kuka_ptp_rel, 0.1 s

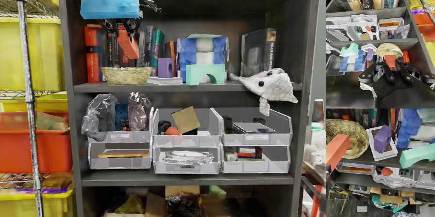R joints 18 -38 -12 -104 12 113 -23, 444 70 537, 64 37 -67, -49 87 1, 31. Camera -85 -418 449, 82 54 -19, 55 -84 -1

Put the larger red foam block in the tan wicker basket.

PTP_REL {A1 0.40, A2 1.27, A3 0.18, A4 -0.29, A5 0.49, A6 1.77, A7 -0.37}
GRIP(0.0)
